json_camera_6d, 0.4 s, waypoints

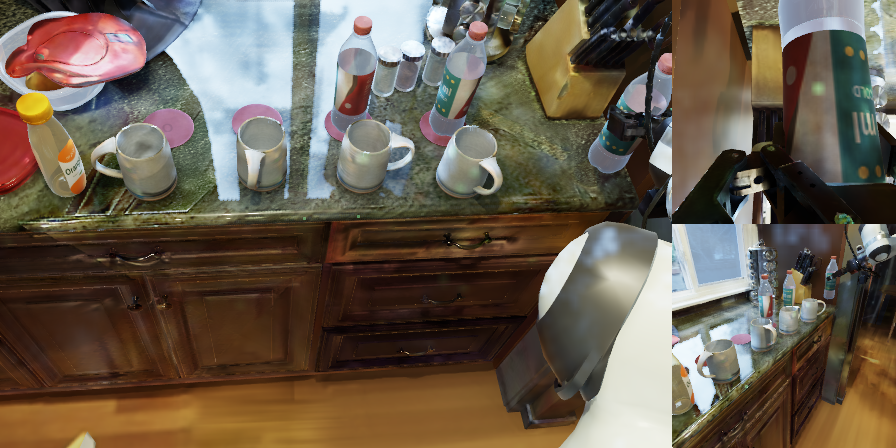R 456 -172 986, -15 -43 89, -99 5 -14, 63. Camera 1091, 9 -54 -84
{"arm": {"position": [0.456, -0.172, 0.986], "rotation": [-0.012, 0.899, 0.437, -0.989, 0.053, -0.137], "gripper": 0.063}}

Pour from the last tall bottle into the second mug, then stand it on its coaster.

{"arm": {"position": [0.457, -0.173, 0.988], "rotation": [-0.016, 0.901, 0.434, -0.988, 0.051, -0.143], "gripper": 0.022}}
